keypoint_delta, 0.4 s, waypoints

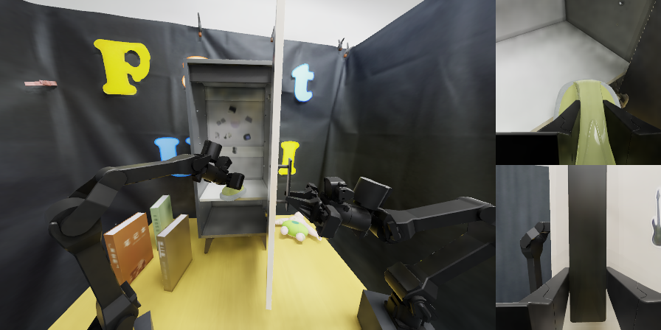R 111 167 357, -95 -27 14, 15 0 99, 28. L -69 217 614, 47 51 72, 84 0 -54, 14. Camera 656, 0 22 98, 100 0 0

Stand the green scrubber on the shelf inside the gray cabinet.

R500500500501500504499500496 L517503621468501522489500503
